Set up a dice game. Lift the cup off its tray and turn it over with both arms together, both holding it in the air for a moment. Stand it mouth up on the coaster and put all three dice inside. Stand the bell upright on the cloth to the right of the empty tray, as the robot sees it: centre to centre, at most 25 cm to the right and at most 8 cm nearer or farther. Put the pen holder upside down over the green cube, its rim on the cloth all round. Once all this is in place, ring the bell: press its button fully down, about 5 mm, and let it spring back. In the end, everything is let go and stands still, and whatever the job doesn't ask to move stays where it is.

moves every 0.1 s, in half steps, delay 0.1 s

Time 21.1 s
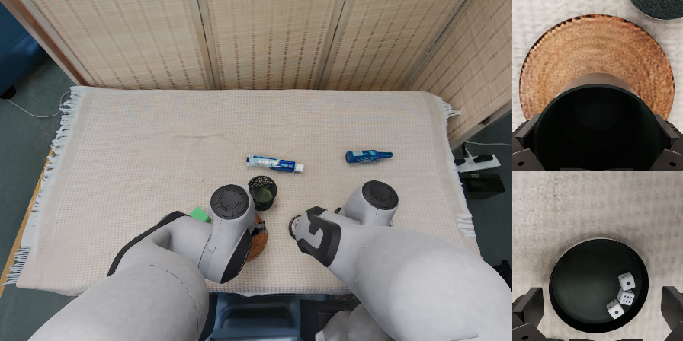C568 R557710277500599487504487401084e540554223 L486703282500600499600500504072e452552218

hold
hold
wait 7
R502502501502512499500 L499512502
R503504505505524497500 L499524502
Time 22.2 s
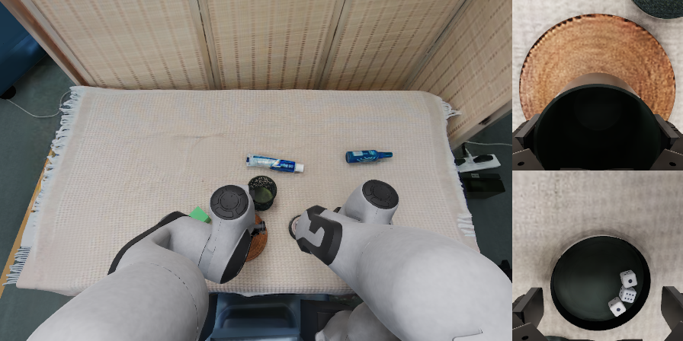C568 R557711277500599487503487401084e541554223 L486703282500600500600500504072e452552219

R501506511509536498500 L502534501
R501508513511544499500 L505540497
R496510514512550501500 L509532496495498495490
R494512513512552501500 L512522495493496494490
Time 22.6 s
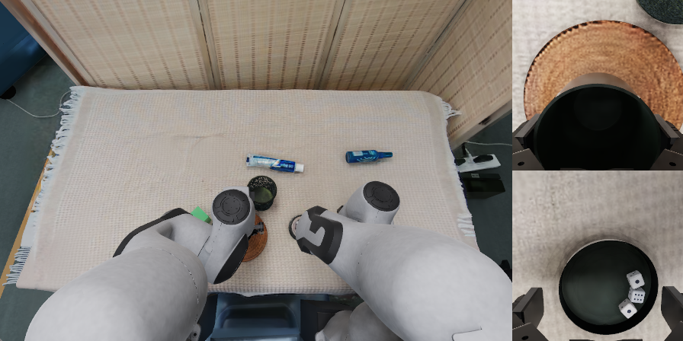C568 R558711279501600491485491402084e542554224 L484707283498600502600502503072e452553224

R493512512510548503500 L512512495495496495490
R491512510510544503500 L511506497
R490510506507532504500 L511504499
R491508502505520505500 L511504499
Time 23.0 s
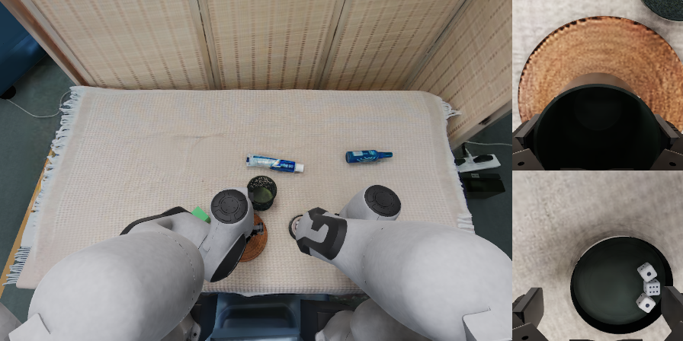C568 R558712281500600495465496407084e544554227 L485708282499600501600501504072e451553228

R492512500503512505500 L509504498
R494516500503508503500e553500533 L509504498
R494520498 L509504498
R492514498501504504500 L509502498
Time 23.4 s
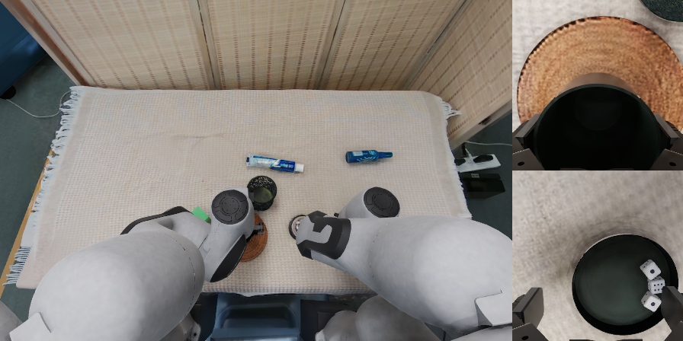C568 R559714281502600496462497408084e548554230 L485708282499600501600501504072e451553228

R490506499502504509500 L509502498
R489502503502504507500 L509502498
R489500503503502505500 L509504498
R491500502 L507504498
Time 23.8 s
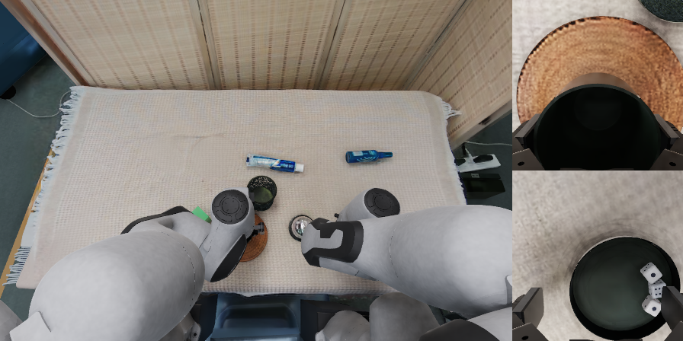C568 R558715281500600496461496408084e553554233 L485708283499600501600501505072e451553228

R494500500 L505504497
R496500499 L503502497
L503502497
L503502497
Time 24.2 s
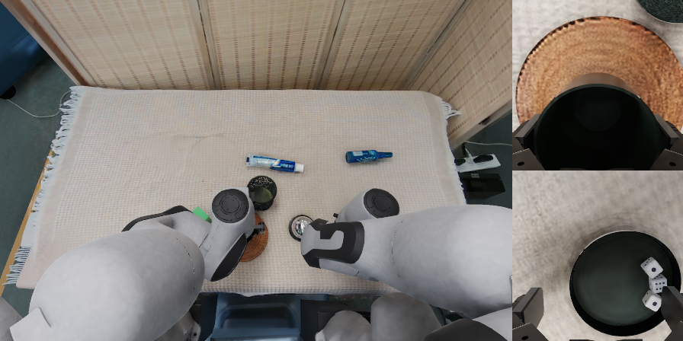C568 R557715281499600496461496408084e554554233 L485708283499600501600501505072e451553229

L503502497
L503502497
L503502497
L503502497
L503502497
L501502496
L501502496
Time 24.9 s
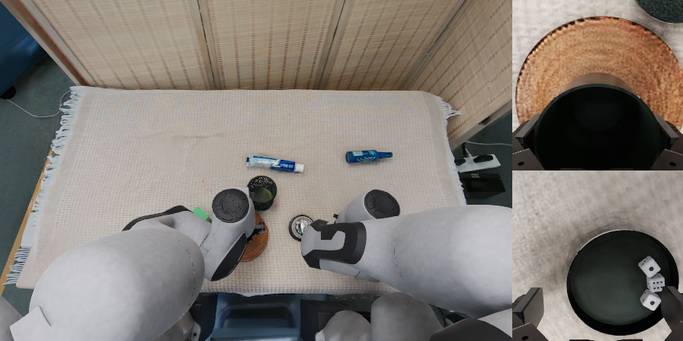C568 R557715281499600496460496408084e554554233 L486708283500600500600500505072e451553229

L501502496
L501502496
L501502496
L501502496
Re500500500 L501502496
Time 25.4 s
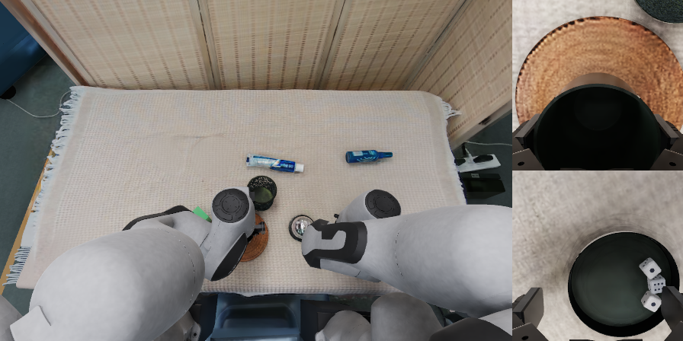C568 R558715281499600496460496408084e554554233 L486708283500600500600500505072e451553229

Re500500500 L501502496
Re501500498 L501502496
R500498500e501500498 L501502496
Re502500499 L501502496
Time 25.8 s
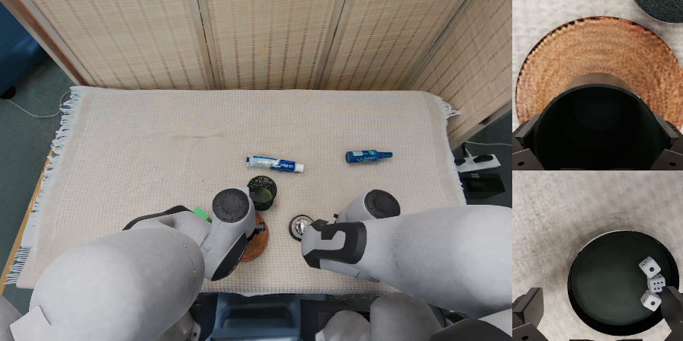C568 R557714281499600497460496408084e555553233 L486708283500600500600500505072e451553229

R499498502498500499500e503500497 L499502496
Re503498497 L499502496
R498498499e503498497 L499502496
R498498499496502501500e503498495 L499502496
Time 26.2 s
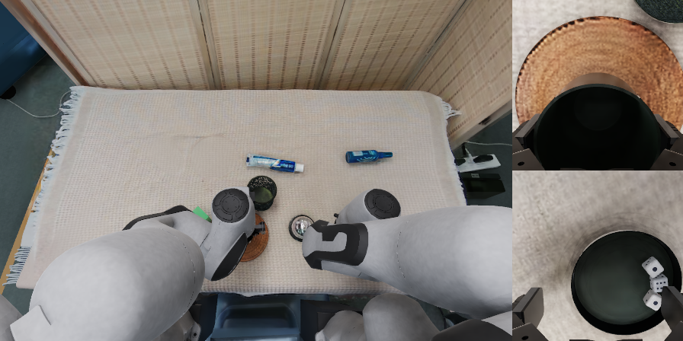C568 R558714281499600497461497408084e555553232 L486708283500600500600500505072e451553229

R497496497494502500500e503498495 L499502496
R497496497491502502500e504498493 L499502496
R494496498491502502500e504498493 L499502496
R494494500494502500500e504498493 L499502496
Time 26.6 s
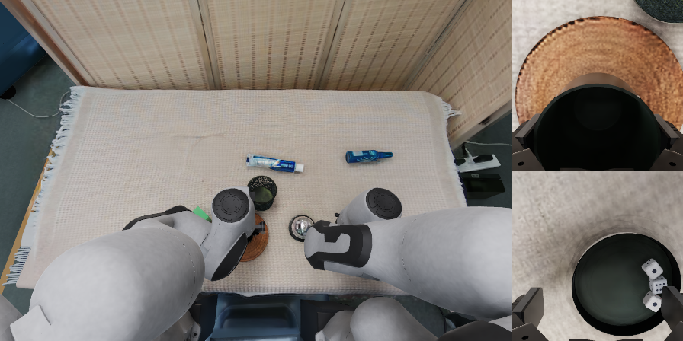C568 R558714281499600495461495408084e556553231 L486708283500600500600500505072e451553229

R495494505494504500500e506498493 L499502496
R494492507494504500500e506498493 L499502496
R494492507494504500500e506498493 L499502496
R494492507494502500500e506498493 L499502496
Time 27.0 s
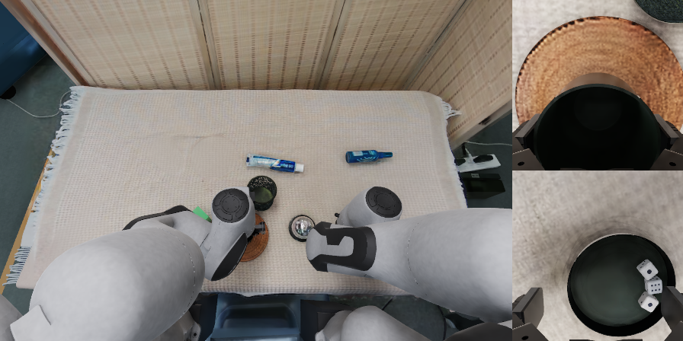C568 R558714280498600494461494408084e557553231 L486708283500600500600500505072e451553229

R496492507494502500500e508498494 L499502496
R496490507494502500500e508498494 L499502496
R495490509494502500500e508498494 L499502496
R494490509494504500500e508498494 L499502496
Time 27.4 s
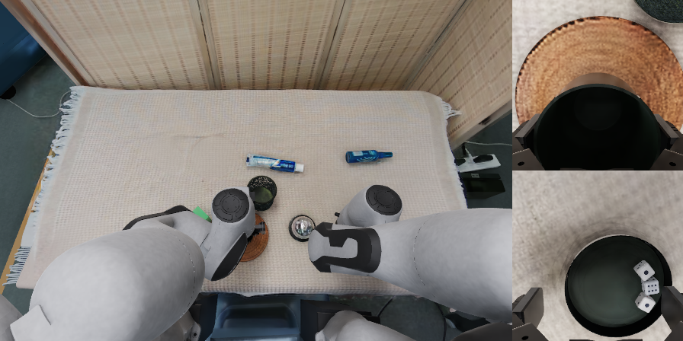C568 R558713280498600492462492408084e558553231 L486708283500600500600500505072e451553229

R494490509494504500500e508498494 L499502496
R495490509494502500500e506498493 L499502496
R495490509e506498493 L499502496
R495490509e506498493 L499502496
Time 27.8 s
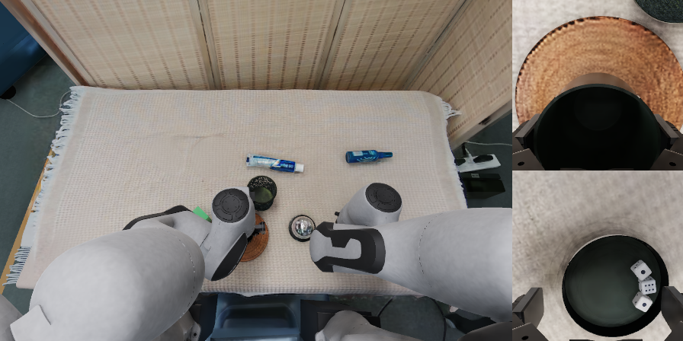C568 R558713279498599490461490408084e559553230 L486708283500600500600500505072e451553229

R495492509e504498493 L499502496
R498492506e503498495 L499502496
R499494502e503498495 L499502496
L499502496
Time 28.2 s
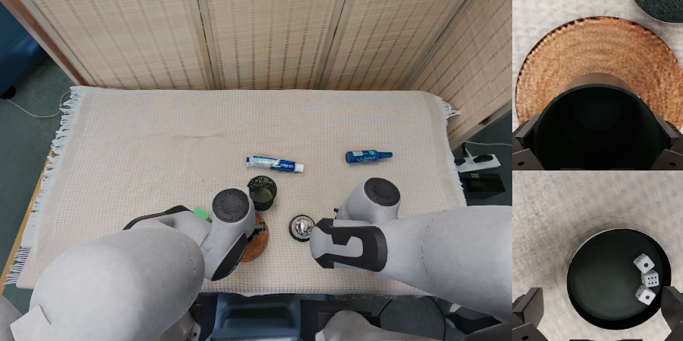C568 R557712281498599489461489409084e559553230 L486708283500600500600500505072e451553229

L499502496
L499502496
L499502496
L499502496
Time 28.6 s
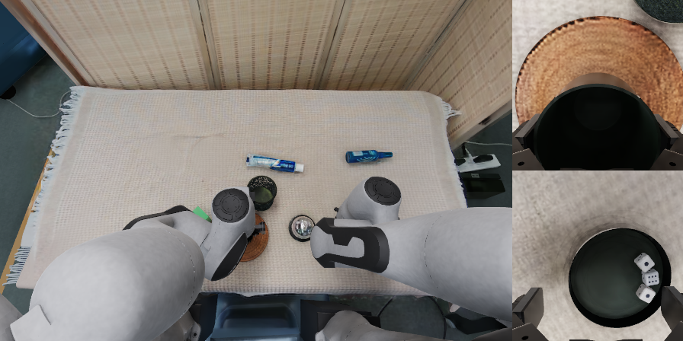C568 R557712281498599489461489409084e559553230 L486708283500600500600500505072e451553229

L499502496
L499502496
L499502496
L499502496
L499502496
L499502496
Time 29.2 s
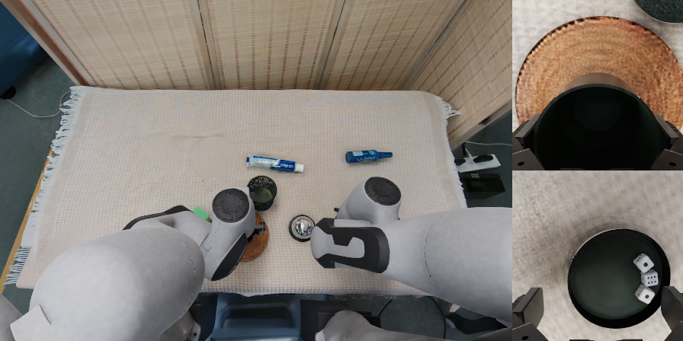C568 R557712280498599488461489409084e559553230 L486708283500600500600500505072e451553229

L499502496
L499502496
L499502496
R499508502 L499502496
R499514502504500499500 L499502496
R499520502508500500500 L499502496
R499526502510500501500 L499502496
R499530502510502501500 L499502496
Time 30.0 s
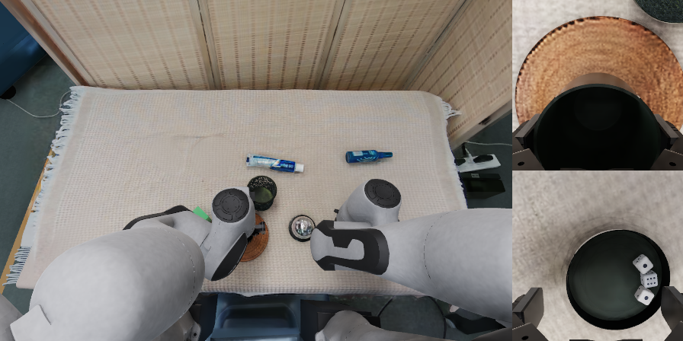C568 R557713280498600491460491409084e559553230 L486708283500600500600500505072e451553229

R501532502508500500500 L499502496
R501526504506500502500 L499502496
R501520504 L499502496
R498516506 L499502496
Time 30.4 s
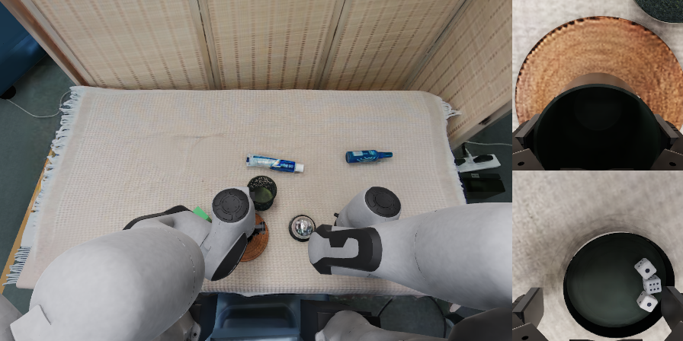C568 R557715280497600493459493409084e559553233 L486708283500600500600500505072e451553229

R500512508 L499502496
R500512508 L499502496
R502512509 L499502496
R502510507 L499502496
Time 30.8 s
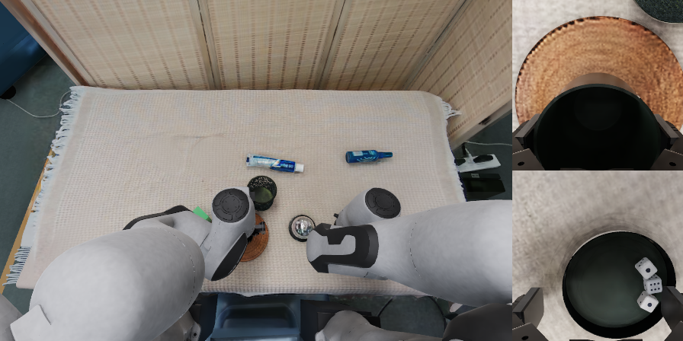C568 R557716280497600494460494409084e558554234 L486708283500600500600500505072e451553229

R503508505 L499502496
R503504505 L499502496
R502502507 L499502496
R500500506 L499502496
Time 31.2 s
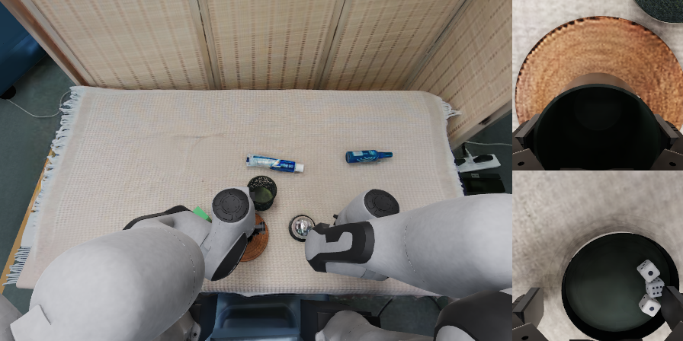C568 R557717280497600495460494408085e558554236 L486708283500600500600500505072e451553229

L499502496
L499502496
L499502496
L499502496
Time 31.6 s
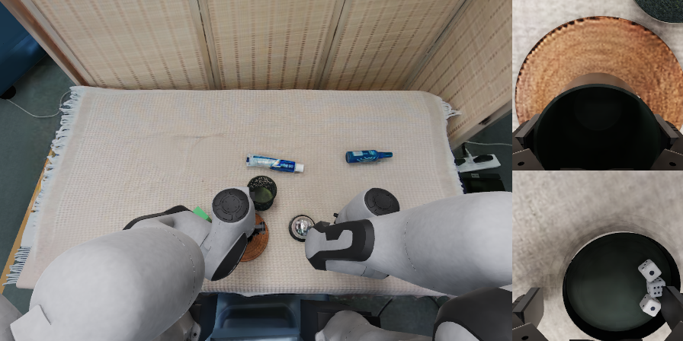C568 R557717281497600495460494409085e558554237 L486708283500600500600500505072e451553229

L499502496
L499502496
L499502496
R501496498 L499502496
R501494498 L499502496
R501494498 L499502496
R501494498 L499502496
R501494498 L499502496
R501494498 L499502496
R501494498 L499502496
R501494498 L499502496
R501494496 L499502496
R500496494 L499502496
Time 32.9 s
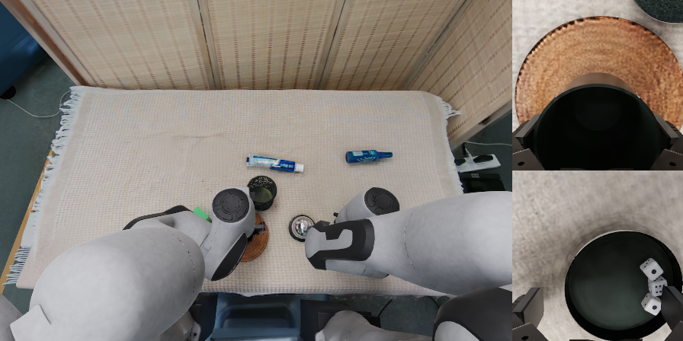C568 R557716282497600495460495408085e558554236 L486708283500600500600500505072e451553229

R500498492 L499502496
R500500492 L499502496
R501500496 L499502496
L499502496
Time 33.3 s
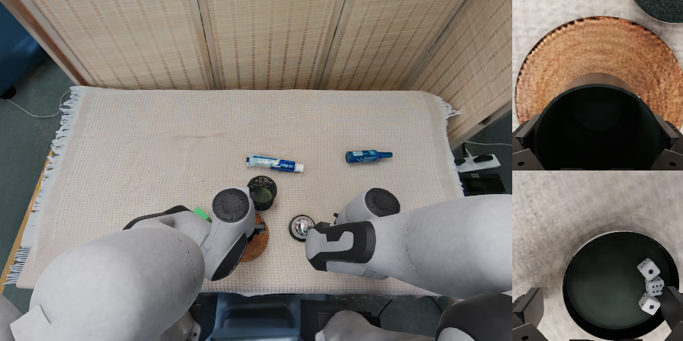C568 R557716281497600495460494408085e558554236 L486708283500600500600500505072e451553229

L499502496
L499502496
L499502496
L499502496
R498500501500498500460 L499502496498500499514
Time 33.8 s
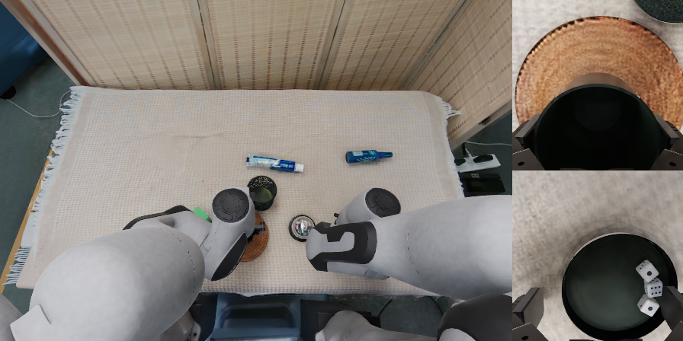C568 R558716281497600495460494409085e558554235 L486708283500600500600500505072e451553230

R498500501500498500460 L499504496498500499513
R498502501500500500460 L501496498498500499513
R499502502500500500464 L504490501500500500507
R500502500501500498474 L500468506
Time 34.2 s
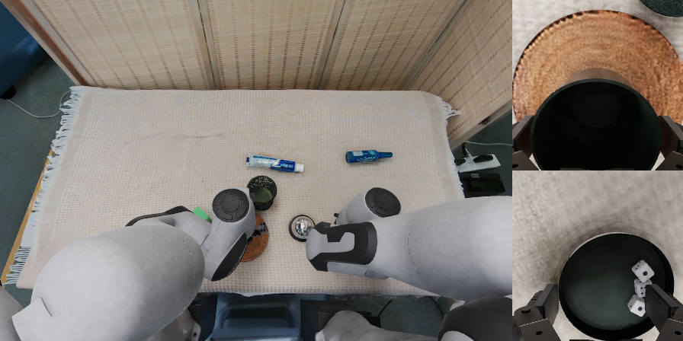C568 R557715281497600495460494408050e558554235 L487709281501600498600499507085e451553229

R499506496500500500482 L498450508
R505502495492500500492 L493426511503506503500
R513496497486500498500 L488408513507506506500
R513482499486500498500 L487388517509506506500
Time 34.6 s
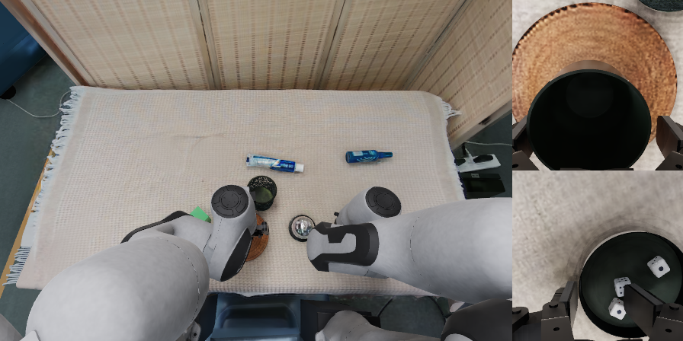C568 R558715281498600493461492408037e559554234 L488704281502600495600498507085e451553221

R509470505492500500500 L486376515509506505500
R504460507 L486372513510506503500
R502466507500498500500 L465382522510506503500
R500474506502494501500 L447396529508506500500
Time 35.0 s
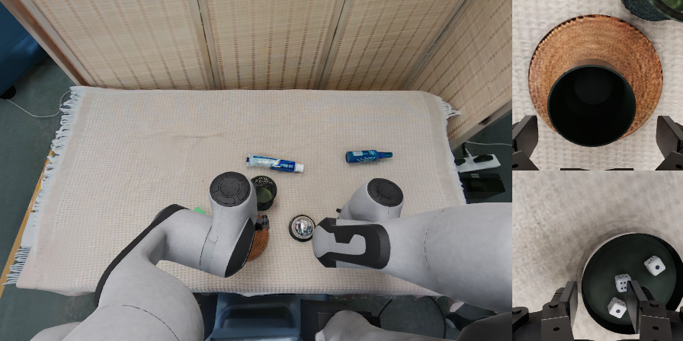C568 R559712280498599488461488409037e560553231 L487691283500600496600500507085e451554203

R501484504502492501500 L434412532506506500500
R502490499501478504500 L424426536504506501500e503530418
R502492494500462508500 L416434538503506503500e511526437
R502492494499450510500 L411438540503506503500
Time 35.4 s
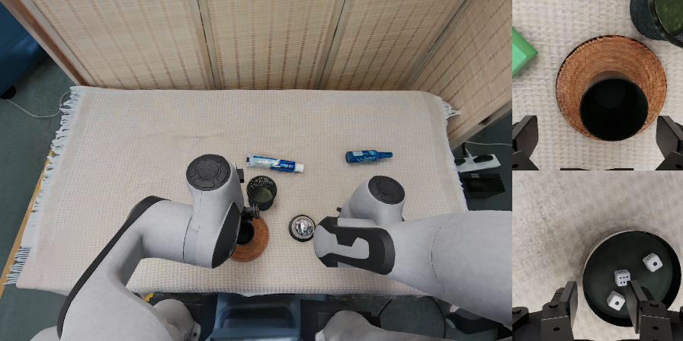C568 R559711280498599488468488406037e560552228 L478682289502600498600499507085e450556193

R500492494499446512500 L410436542503506503500
R498492493499444512487 L412436543503506503500
R495490495500444515487 L414436541503506503500
R495490497500444515490 L417436540503506503500
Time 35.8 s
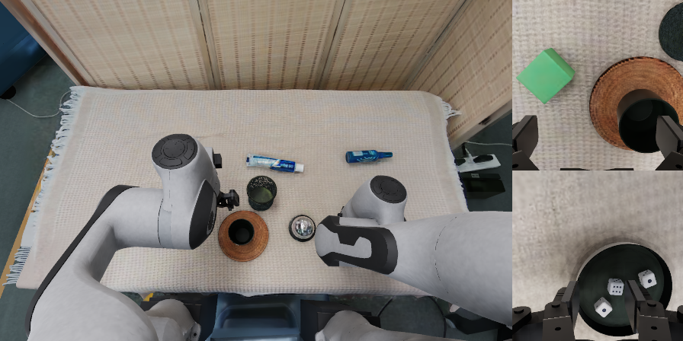C568 R559711279497599485496485401025e561552227 L466676296502600498600499507085e451557192

R495490497500444515500 L417436538501506502500
R495492497500444515500 L417436538501506502500
R495492497498444514500 L417436538501506502500
R493492496498442514500 L419438539501508502500
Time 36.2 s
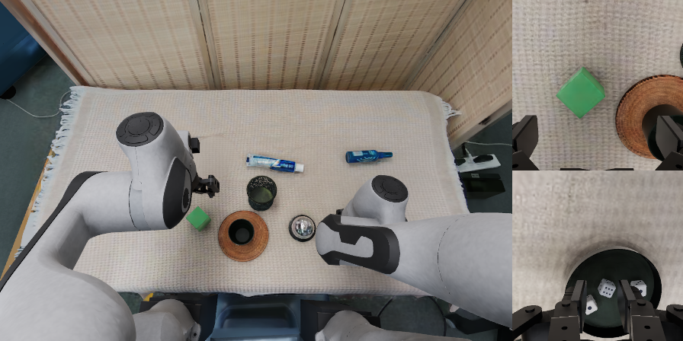C568 R559711277496598483525484404024e561552227 L454669302502600499600498508085e452557195

R494490498498442514500 L421440539499508502500
R494490500500442515500 L421440539498508501500
R496490501500442515500 L421442541498506501500
R498490501500442515500 L421442541498506501500
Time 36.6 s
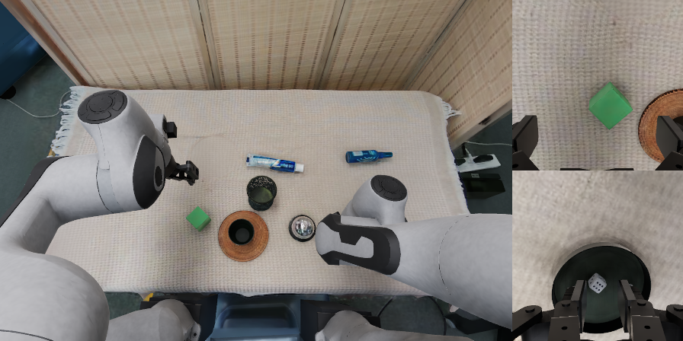C568 R558711275495598480552485416024e561552226 L442663309501600500600499507085e452555198

R498492501498444514500 L423444540498506501500
R498492506499458510500 L445454527498506501500
R498492506500462508500 L452456524498508501500
R498492506500464508500 L457458520498508501500
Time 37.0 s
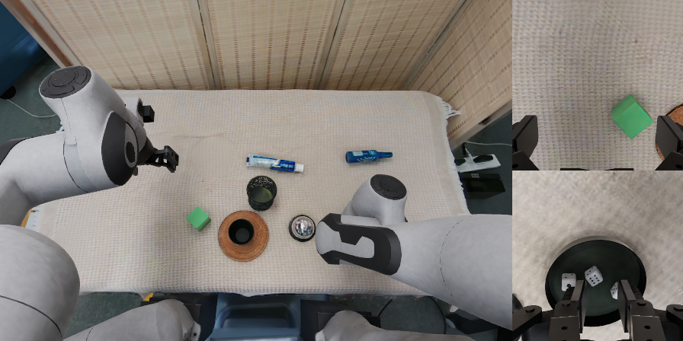C568 R558711274495597478570487430024e561552226 L432659315502600500600498508085e451554204

R500492506500464508500 L458456518497508503500
R500492508500472506500 L463458513497506503500
R500492506500468508500 L466462512497506503500
R500492506500464508500 L471464509499506502500
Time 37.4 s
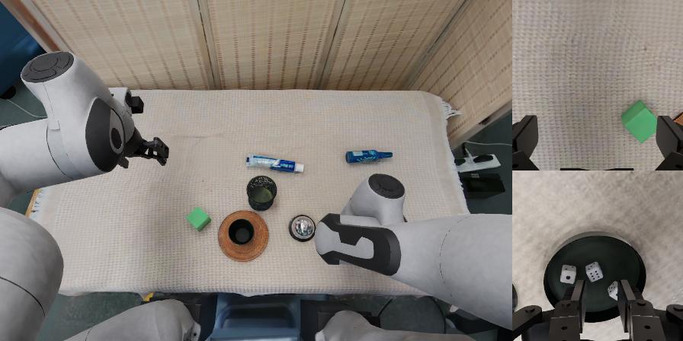C568 R558711273495597476580489441024e561552226 L427656318501600499600499508085e449553207

R500492506500462508500 L474466505499506502500
R502492509500472506500 L479468501499506502500
R500492506500466508500 L486470496497508503500
R501492504499456510500 L491472494497508503500
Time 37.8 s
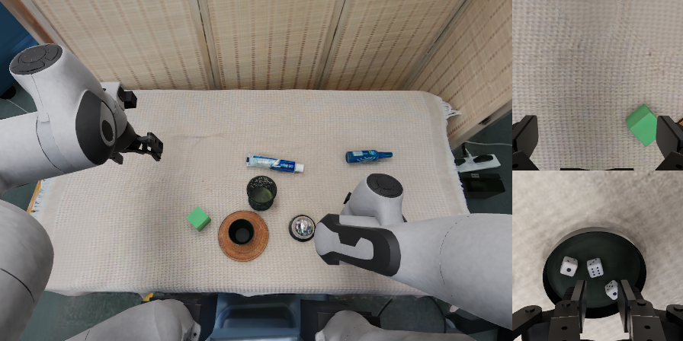C568 R558711272496597475588491453024e561552226 L425655320502600500600498508085e448552209

R501490502499448510500 L494474492499508504500
R499490502499444512500 L494474492499506504500
R499490502499442512500 L494474492499506504500
R499490502499440512500 L494476492
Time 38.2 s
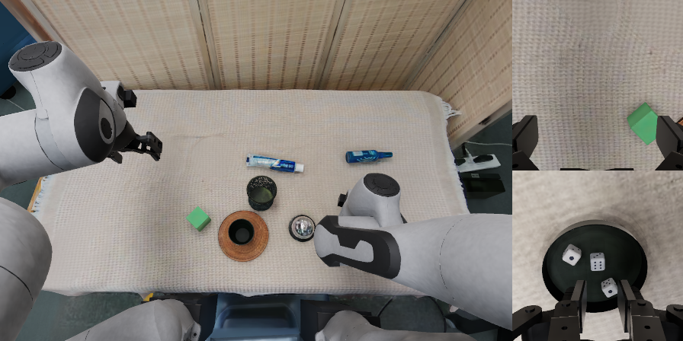C568 R557710271498596473597496478024e561552226 L425654320501600498600499506085e448552209

R499492502501440513500 L496480493
R499492502501440513500 L498486491
R499492502499450512500 L500494492
R499492502499460510500 L500498494
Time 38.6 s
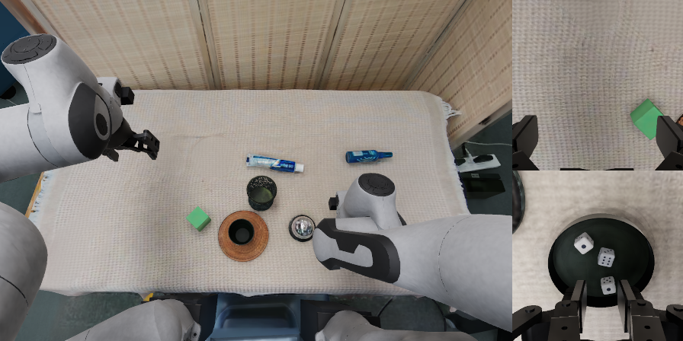C568 R557710270501596472600501505024e561552225 L424651319500600498600500505085e448553208

R501492504500474506500 L501504496
R502492507501484504500 L501506496
R502492507501490502500 L501508496
R500492506501494502500 L501506498
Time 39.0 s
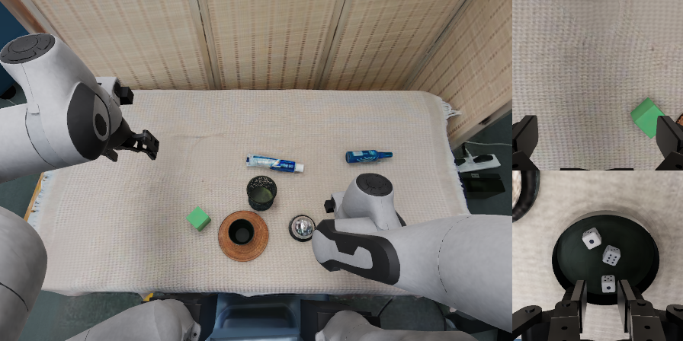C568 R557710270502596471599503514024e561552225 L424652318500600498600500505085e449553208

R500492506501494502500
R500492506501494502500
R500494506
R501494504
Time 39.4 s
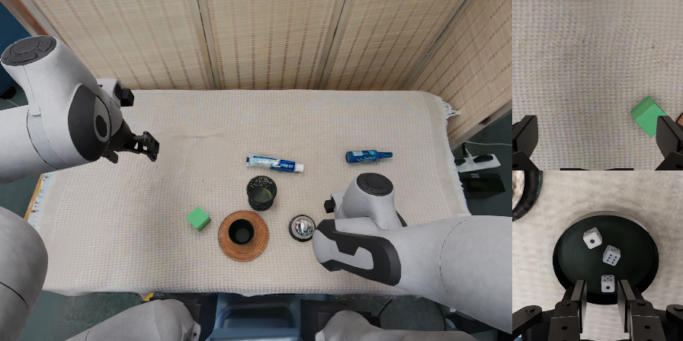C568 R557710270501596472599503516024e561552225 L424652318500600498600500505085e449553208

R501498502
R499500502
hold
hold
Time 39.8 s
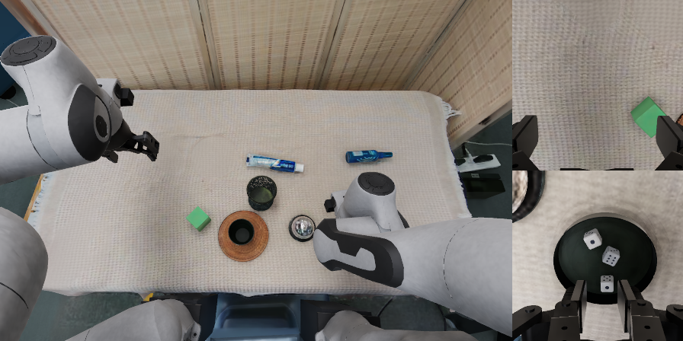C568 R557709271501596472598504517024e562552224 L424652318500600498600500505085e449553208

hold
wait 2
R505504497499498502500
R510506494499496502500
R512512495
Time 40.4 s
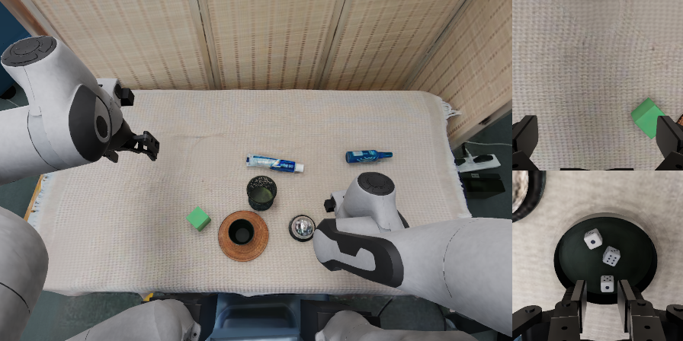C568 R558709271501596472598504518024e562552224 L424652319500600499600500505085e449553208

R510518494
R508524494
R507528498
R504532501
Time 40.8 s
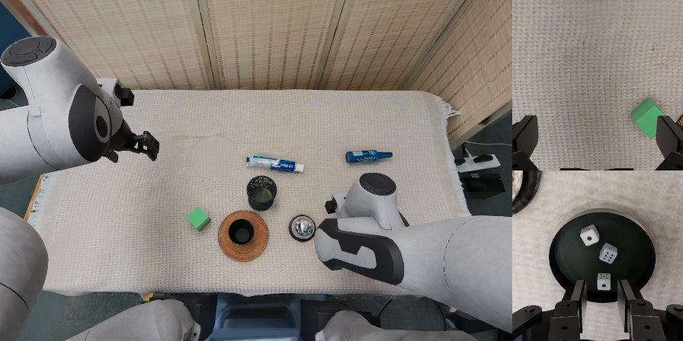C568 R559711269501596471598505519024e561552226 L424652319500600499600500505085e449553208

R503528505
R503526505
R500526506
R497520510
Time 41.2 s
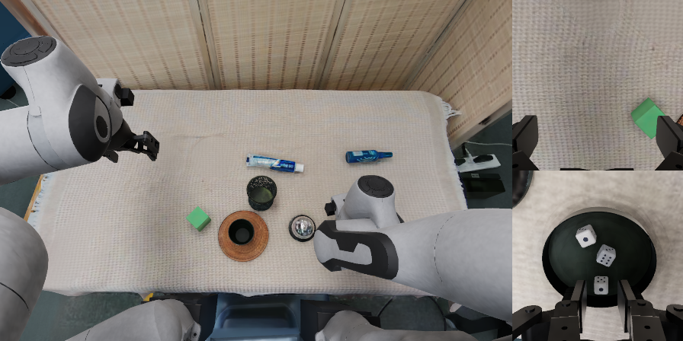C568 R559713269502595470598504520024e561552229 L424652319500600499600500505085e449553208

R495518509
R495514509
R495512509
R495512509
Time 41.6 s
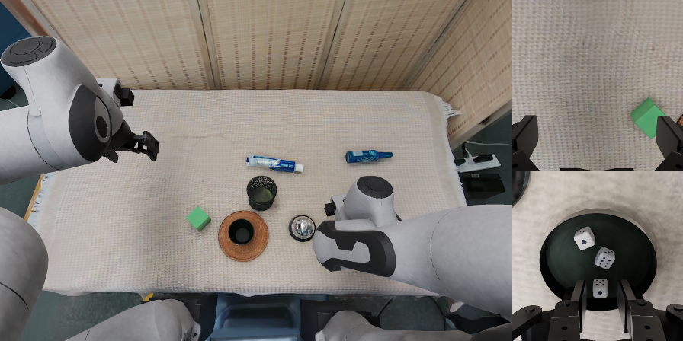C568 R559713269502595470598504520024e560553230 L424652319500600499600500505085e449553208

R495512509
R496512507
R497508503
R498504501
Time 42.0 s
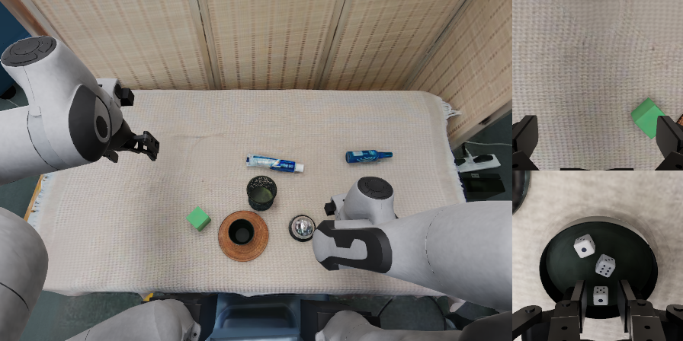C568 R559715270501596472598505519024e560553232 L424652319500600499600500505085e449553208

hold
hold
hold
R498500501502500501476
R498500499502500501476
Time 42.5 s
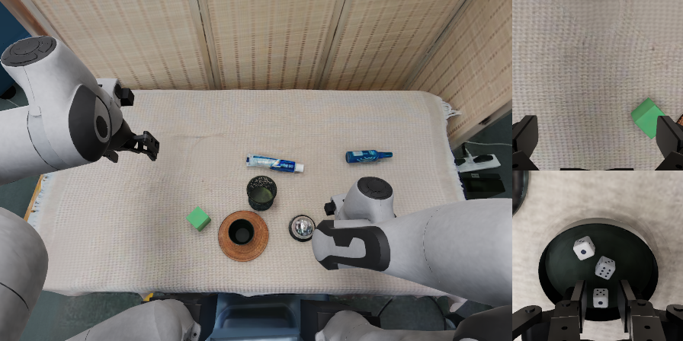C568 R559715270501596472598505519021e560553233 L424652319500600499600500505085e449553208

R498500499500500500479
R499500496500500500488
R505494491500500500490
R509488488500500500490
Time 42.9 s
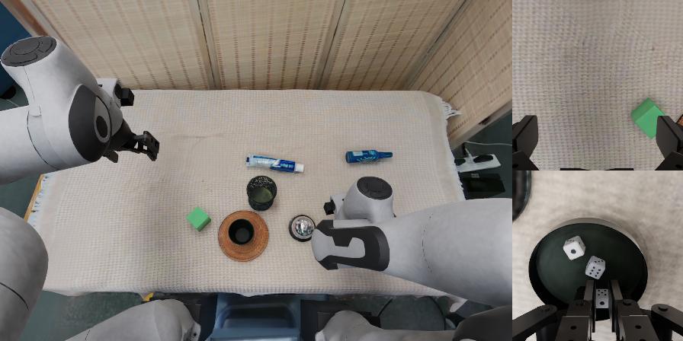C568 R558715271501596473598505519010e560553231 L424652319500600499600500505085e449553208

R509480488500500500490
R509472488
R501436490
R492400492
R463378498506500500490
R438368506513502499490
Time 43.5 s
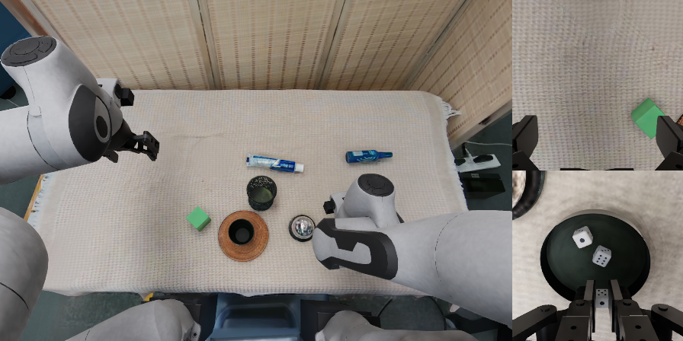C568 R556707271500596472598506520010e562552222 L424652319500600499600500505085e449553208

R421390508515502498490
R413418502515502498490
R414446496511504499490
R415468494509504498490
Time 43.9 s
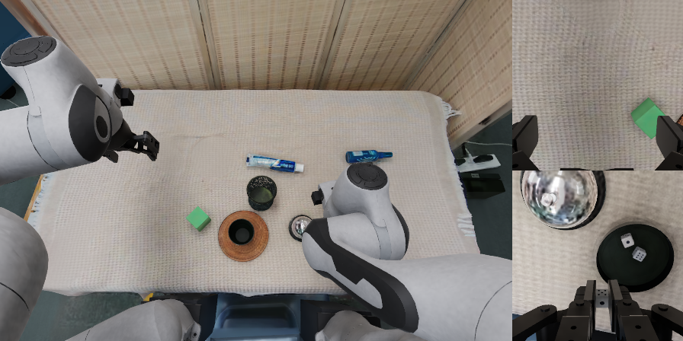C568 R543694275500598480598504522010e565551206 L424652319500600499600500505085e449553208

R417478494507506498490
R417482503507506498490
R414482512509506498490
R410484519509504498490
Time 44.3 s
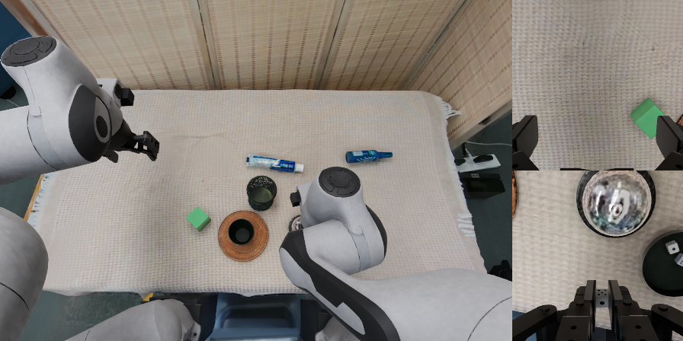C568 R529692274500599484598504522010e564551204 L424652319500600499600500505085e449553208

R411488522509504498490
R409492521509504498490
R409494523509506498490
R409494523509506498490
